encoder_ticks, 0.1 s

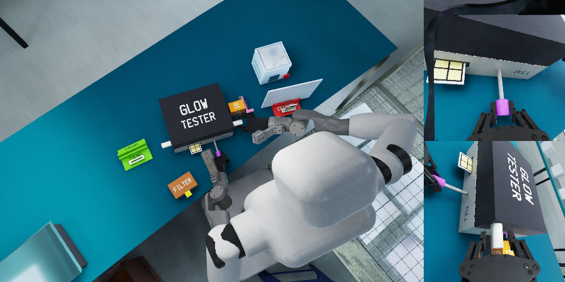R joints 21 53 -69 -103 -10 3 -1, 383 -49 111, 55 70 -45, 70 -9 71, 39. L joints 33 13 21 -109 -29 18 10, 309 77 30, 73 -34 -60, -12 -92 37, 22. Camera 64 237 1263, 24 -12 -96, -43 -90 1
2285,2653,1262,880,1933,2081,2038,39,2429,2199,2282,804,1718,2251,2158,22

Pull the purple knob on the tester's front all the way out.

2285,2653,1262,880,1933,2081,2038,40,2434,2199,2282,800,1719,2251,2159,40
